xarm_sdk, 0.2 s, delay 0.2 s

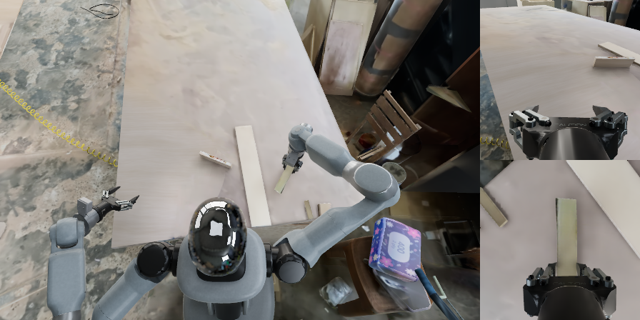R 446 -295 858, -1 -1 -100, 50 87 -2, 38. L 297 431 939, 73 -35 -59, -41 -91 3, 101. Camera -92 -43 1996, 46 -1 -89, 1 -100 1
right.set_servo_cartesian([445.6, -295.0, 858.0, -179.0, -0.2, 150.0])
right.set_gripper_position(324)
left.set_servo_cartesian([297.1, 431.0, 939.4, 177.0, -53.8, -21.7])
left.set_gripper_position(850)

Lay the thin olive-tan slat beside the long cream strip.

right.set_servo_cartesian([389.6, -265.5, 860.3, -179.3, -1.0, 166.5])
right.set_gripper_position(165)
